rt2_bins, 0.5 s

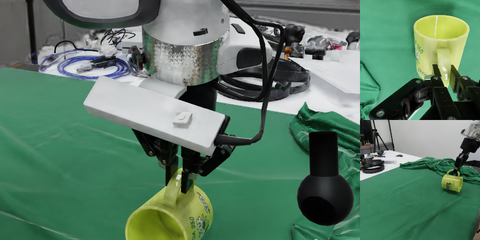R 381 -148 120, 22 13 -97, 0 99 14, 17. Camera -152 -398 459, 83 39 -40, 42 -91 0

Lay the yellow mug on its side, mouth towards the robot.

0 128 128 123 128 128 127 255
